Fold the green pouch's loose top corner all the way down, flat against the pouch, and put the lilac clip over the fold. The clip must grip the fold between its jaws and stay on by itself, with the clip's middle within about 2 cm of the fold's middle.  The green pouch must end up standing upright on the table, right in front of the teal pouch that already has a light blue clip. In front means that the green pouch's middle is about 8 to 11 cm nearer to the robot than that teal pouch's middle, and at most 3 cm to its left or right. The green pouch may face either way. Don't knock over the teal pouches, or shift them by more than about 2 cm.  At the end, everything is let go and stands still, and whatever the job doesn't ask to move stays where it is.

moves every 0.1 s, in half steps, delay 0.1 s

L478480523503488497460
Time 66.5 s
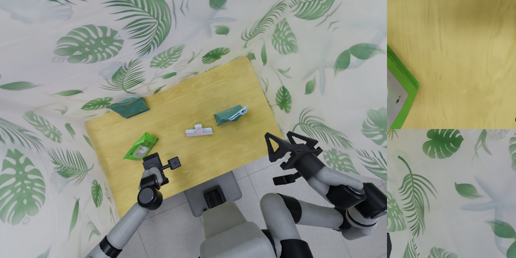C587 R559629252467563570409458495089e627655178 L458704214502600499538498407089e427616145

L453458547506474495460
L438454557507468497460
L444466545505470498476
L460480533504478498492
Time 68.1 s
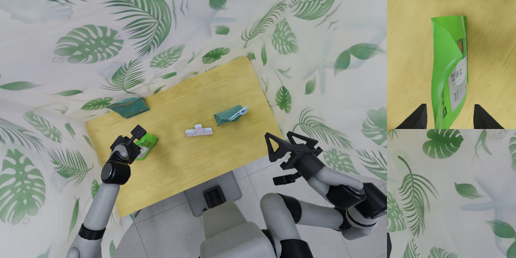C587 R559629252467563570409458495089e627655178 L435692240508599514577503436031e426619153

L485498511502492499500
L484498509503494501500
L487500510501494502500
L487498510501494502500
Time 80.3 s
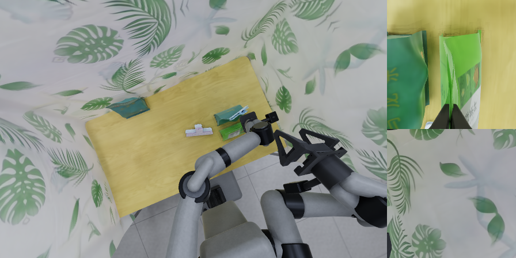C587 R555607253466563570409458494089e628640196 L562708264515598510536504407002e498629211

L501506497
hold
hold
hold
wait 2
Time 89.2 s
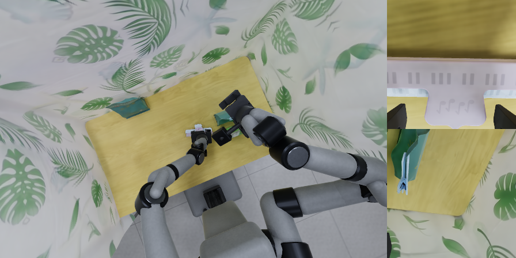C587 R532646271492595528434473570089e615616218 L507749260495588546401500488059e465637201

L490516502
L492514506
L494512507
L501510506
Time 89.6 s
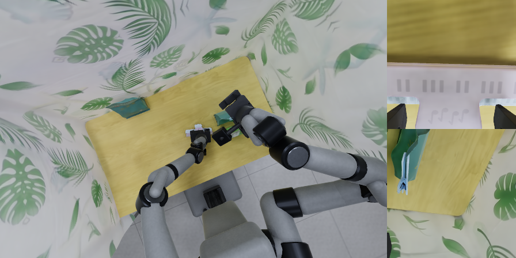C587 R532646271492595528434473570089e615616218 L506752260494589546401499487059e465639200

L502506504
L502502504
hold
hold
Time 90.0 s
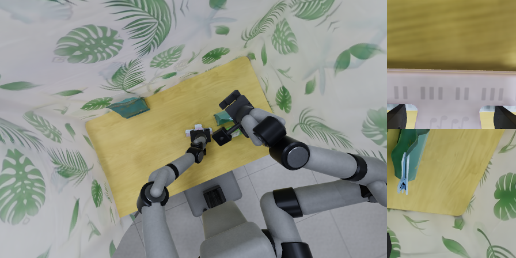C587 R532646271492595528434473570089e615616218 L506753260494589546401499487059e466640200

hold
hold
hold
L500500500502500499460
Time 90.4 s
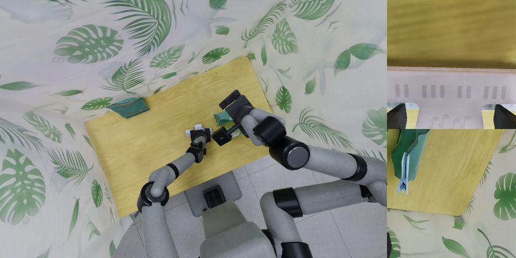C587 R532646271492595528434473570089e615616218 L506752261494589546401500487059e466640200

L500500500502500499460
L502500499500500500460
L502500499500500500460
L500500500500500500460
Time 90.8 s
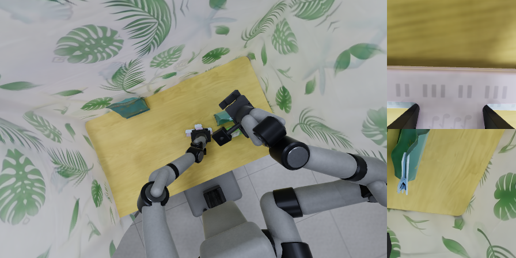C587 R532646271492595528434473570089e615616218 L506752261494588546401500488040e466640200

L500500500500500500460
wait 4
R501510497489510500460 L500478496
R499522494477520504460 L501456493
R499526492471526504460 L499434494503502501490
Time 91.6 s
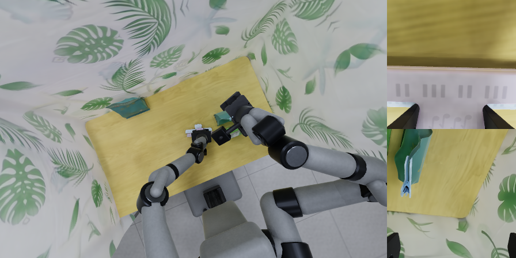C587 R531647271492597525437476574067e615615219 L508751260496589546401501489040e465638200

R500526491470526502480 L486426498506502504490
R500524491474524501500e482474513 L485422496510504507490
R500522491476522500500e484472509 L487424491512506508490
R498510495484516503500 L491432489512506508490e475450483
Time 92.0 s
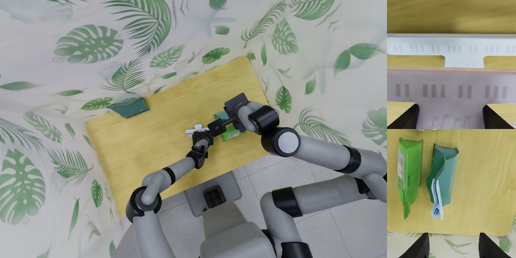C587 R532654268493600505452492587035e611612222 L508737258497587550400501492040e461627199

R497504497486516504500 L491430491512508508490e475452478
R499512498482520504500 L490426492514508507490
R498516496481518502500e485478507 L492422497517508508490
R498520496481518502500e487478506 L493424494517508508490
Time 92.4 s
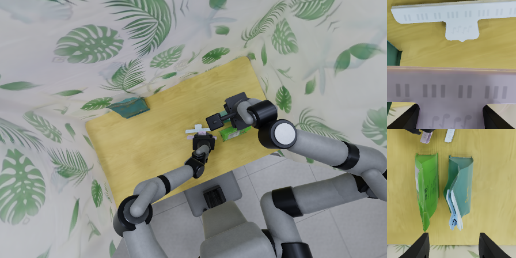C587 R531654268491600497461499592035e609610223 L509725255497583556400498498040e457618196

R498512496481518502500 L492426488515508509490
R495502498486516502500 L494428492514508507490
R498512496482518504500 L499428498515508509490e487456471
R499520494479520503500 L504426498515508509490e487460471
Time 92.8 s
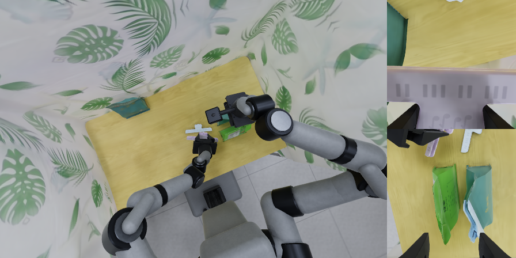C587 R530658266488598484474513596035e606607225 L509710252498576565400493505040e456606192

R501520497481518502500e490490507 L509436500513506505490
R498518496481518502500e488486508 L516434510516508506490
R496514495479520503500 L524432513517510508490
R496504500486516504500 L525438513513508505490
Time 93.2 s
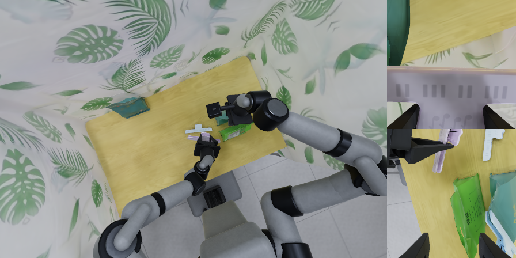C587 R530663265483594470487527595035e604607227 L512699252499570571401488511040e455600188

R499514498484516503500 L531444519513508505490
R499520494481518502500 L531450521514508507490
R499518498483518501500 L536450521514510507490
R499510498489510500500e493492503 L528468509508506503490e507494501
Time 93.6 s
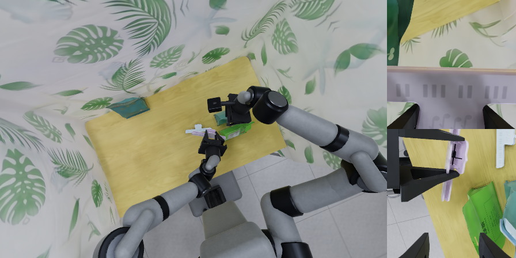C587 R530665264477590463497538593035e603607228 L517688256501564577402484515040e458595187

R500508500492508501500e495490502 L519476509506504504490e503496501
R497504499492506501500 L519478509506504504490
R495500498495506502500 L519476509508504503490
R498502501495508502500 L519478507508504503490
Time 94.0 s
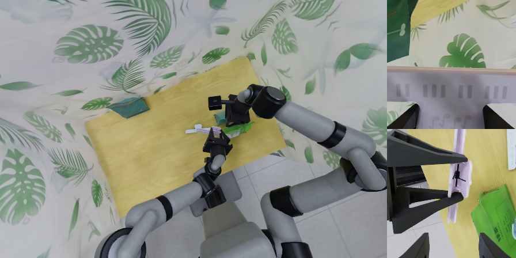C587 R530667263475587458502544590035e602607229 L521684257503561579403482517040e459594188

R501504502494506501500 L517480508505504502490
R501504502496504500500 L516482506
R499502498496504500500 L511484506503502503490
R499502498495504502500 L509486505
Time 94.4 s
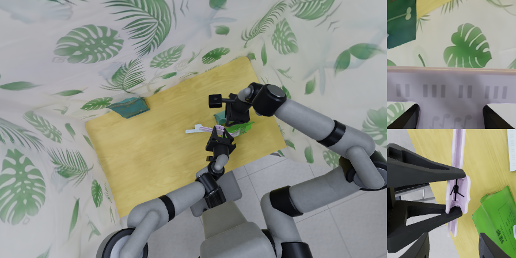C587 R529667264473586457504546589035e601607229 L524681259504558581404481519040e461593188

R500502500496504502500 L510486507505502502490
R500502500496504502500e497490499 L510486507
Re497488499 L506490504
L502490505
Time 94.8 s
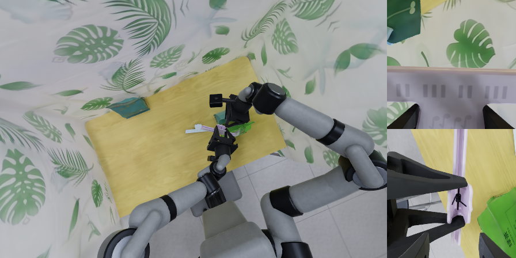C587 R530669263471584454508550586035e601607230 L526680259505558582404480520040e462592189

R494492501 L502490504
R496494500 L502494504
L499494503
L499494503
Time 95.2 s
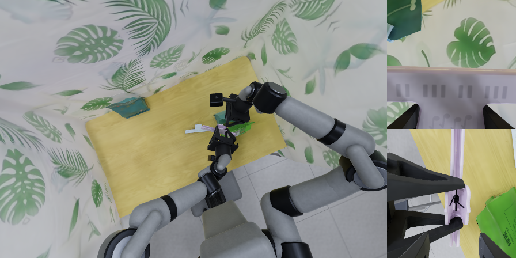C587 R530668263471584454508550586035e601607230 L526680259505557582404479520040e462592189

L499494503
L501496502
hold
hold
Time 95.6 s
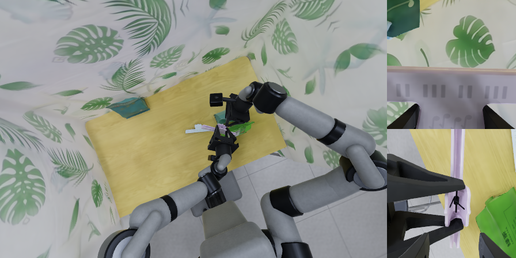C587 R530668264471584454507549587035e601607230 L526679260505557582404479520040e462592189

hold
Re492472497
Re483444492
Re473428488
R498496501e467426486
Re459424483
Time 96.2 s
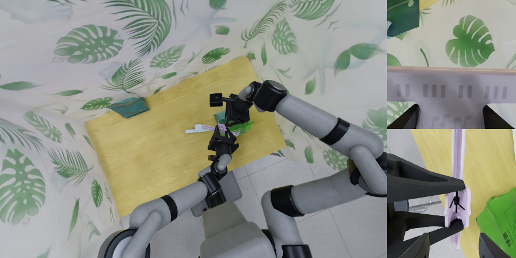C587 R529668263471584454507550586035e599599229 L526679260504557582404479520040e462592189

Re453422479
R501494502e447420476
R502492504e440424474
R502494505e433428473
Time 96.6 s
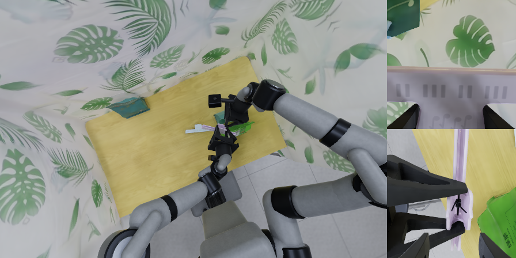C587 R529669263472584453506550586035e592588227 L526679260505557582404479520040e462592189

R504496505e436440476
R504498505
R504496505
R502498505
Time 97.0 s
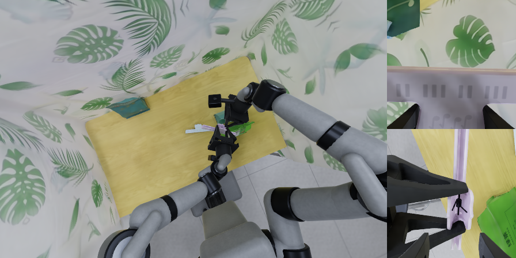C587 R529668263472584454506550587035e584580224 L526679260505557582404479520040e462592189

hold
hold
hold
R498518495498502501500
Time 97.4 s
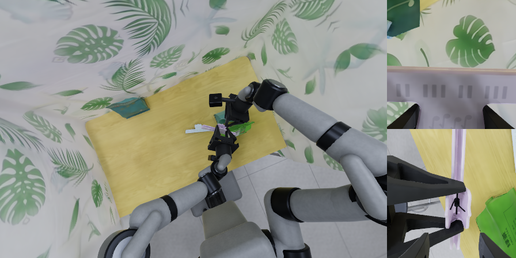C587 R529668263471584455507549587035e583578223 L526679260505557582404479520040e462592189

R494534487496502502500
R496534486e524534520
R495532485e531540521
R492524488496502502500
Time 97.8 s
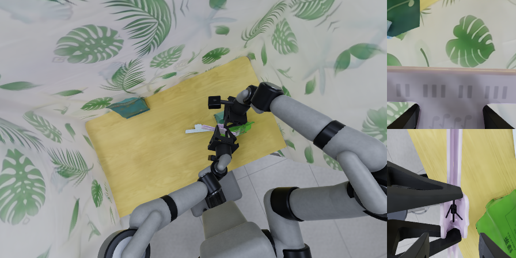C587 R528673262470584454508550586035e584581225 L526679260505557582404479520040e462592189

R493520490
R494514492
R494510492e518522510
R494512492e522526510
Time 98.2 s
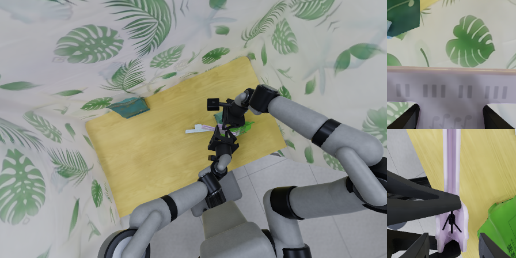C587 R527676260470583454509551586035e586584226 L526679260505557582404479520040e462592189

R494516492
R498516495
R495510494
R496504495500498500483
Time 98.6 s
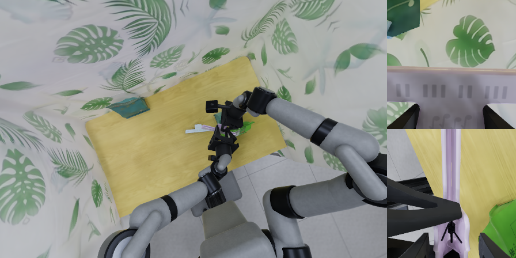C587 R527678259470583454509551586035e588587228 L526679260505557582404479520040e462592189

R496502495500498500483e508510503
R497500497500498500489e508510503
hold
hold
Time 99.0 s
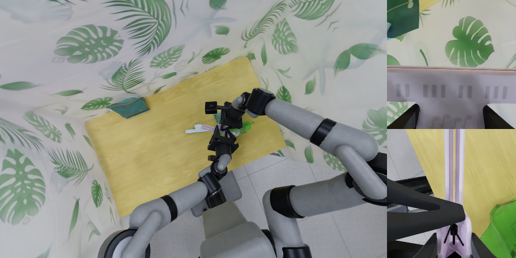C587 R526679259471584454508550586022e589588228 L526679260504557582404479519040e462592189

hold
R499502498498500501507
hold
hold
hold
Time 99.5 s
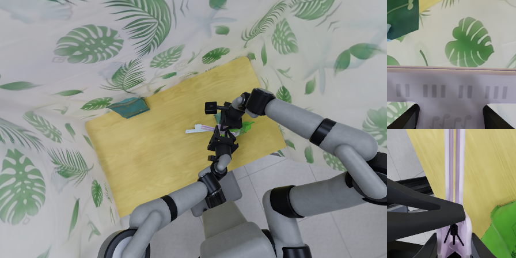C587 R526679258470583453508551586022e589589228 L526679259504557582404479519040e462592189

hold
L501498502502502499518
L503498501502502499518
L503498501500502500516
L497506497
R499496503 L497504497
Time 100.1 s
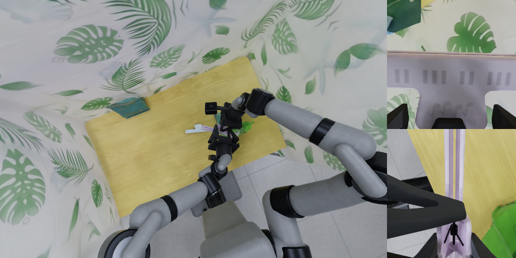C587 R526680258471583453508551585022e589589229 L527678260505556583404479520056e462592189

L497504497
L497504499
L497486473
L495468450
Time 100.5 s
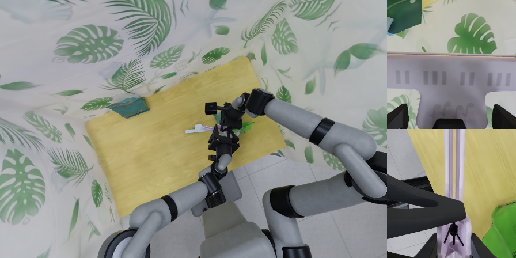C587 R526680258471583453508551585022e589589229 L527678260505556583404479521056e462592189

L494456437
R518500505508494503490 L484458441
R535502509514488507490e550512484 L484458441
R543502507516486510489e563516478 L487458442
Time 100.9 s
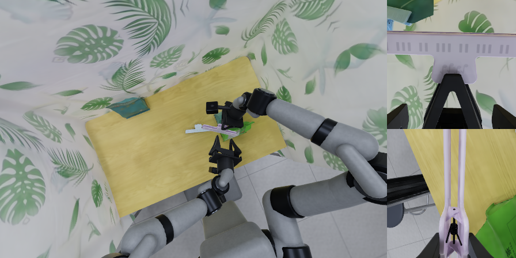C587 R528680259471584454507549587019e590589228 L527671248507557582405479522056e460585180

R549504506518484511493 L489474466
R556502508523480512494 L489492490
R557502509524478513495 L490502502
R554502508524478515500 L493504499e513490499
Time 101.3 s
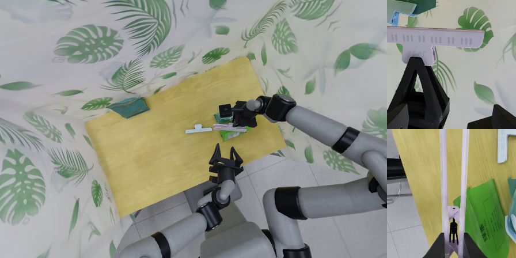C587 R541682262472589465492534594013e605593222 L527665241507556583405480522056e459580173

R552506507524478515500 L494504501e515488500
R545504508524476515490
R542506514524478513490
R541510517522484510504
